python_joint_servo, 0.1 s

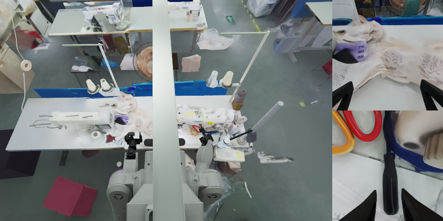R joints 15 4 -15 115 67 -49 57, 439 -356 28, 48 -19 -86, 26 -90 34, 34. L joints -30 4 4 -125 4 25 -1, 456 255 135, 94 2 -34, 1 -100 -2, 89. Camera -117 -10 1471, 51 0 -86, -2 -100 -1
right.servo_j([0.258, 0.077, -0.265, 2.009, 1.176, -0.850, 0.997])
right.gripper.move(0.034)
left.servo_j([-0.525, 0.074, 0.064, -2.184, 0.078, 0.439, -0.011])
left.gripper.move(0.089)

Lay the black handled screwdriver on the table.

right.servo_j([0.249, 0.084, -0.267, 1.982, 1.172, -0.837, 0.972])
